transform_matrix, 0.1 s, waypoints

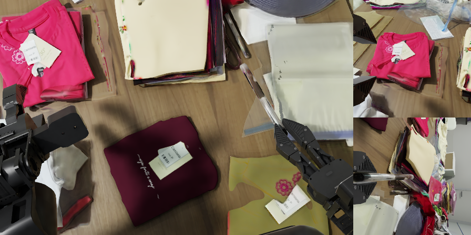R 260 -214 92, 89 25 -38, 27 -96 1, 16. L 429 270 165, 66 10 -74, -74 -11 -67, 59. Camera 190 39 860, 20 -5 -98, -27 -96 0
right matrix: 0.361 0.270 0.892 0.260 0.110 -0.963 0.247 -0.214 0.926 0.009 -0.377 0.092; gripper: 0.016
left matrix: 0.145 -0.735 0.662 0.429 -0.989 -0.108 0.096 0.270 0.001 -0.669 -0.743 0.165; gripper: 0.059

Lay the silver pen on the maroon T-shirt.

right matrix: 0.373 0.256 0.892 0.230 0.100 -0.967 0.236 -0.190 0.922 0.001 -0.386 0.090; gripper: 0.000
left matrix: 0.144 -0.734 0.664 0.430 -0.990 -0.107 0.096 0.270 0.000 -0.671 -0.742 0.166; gripper: 0.060
